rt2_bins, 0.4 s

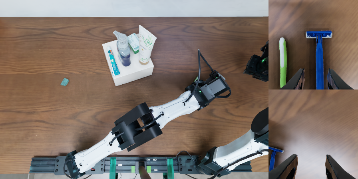R 359 -455 132, 16 -8 -98, -48 -88 0, 31. L 323 -291 43, 46 -43 -77, -70 -71 -2, 29. Camera 65 33 788, 32 0 -95, 0 -100 0

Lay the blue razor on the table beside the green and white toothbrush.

0 128 128 128 128 128 128 168 124 132 150 125 125 130 169
